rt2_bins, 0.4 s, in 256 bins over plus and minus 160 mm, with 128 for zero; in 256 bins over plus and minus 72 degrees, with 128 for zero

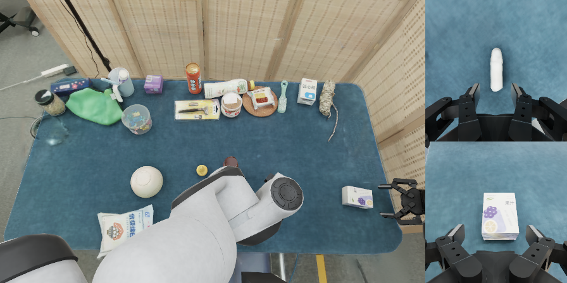R 347 -610 69, 12 69 -71, 98 -18 -1, 85. L 304 -187 69, 0 0 -100, -63 -78 0, 45. Camera 216 -37 864, 39 1 -92, 3 -100 0

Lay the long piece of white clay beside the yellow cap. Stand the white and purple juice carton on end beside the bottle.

0 128 128 128 128 128 128 0 129 127 128 128 128 128 120
